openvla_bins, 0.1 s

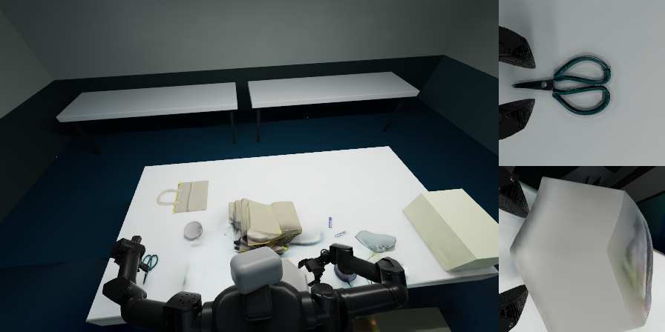R 323 679 1173, -43 75 51, -41 -66 63, 87. L -657 645 1184, 2 71 70, 100 -3 0, 42. Camera 1349, -3 -68 -73

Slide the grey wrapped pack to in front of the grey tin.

126 128 128 128 128 129 244 128 128 128 128 128 128 115
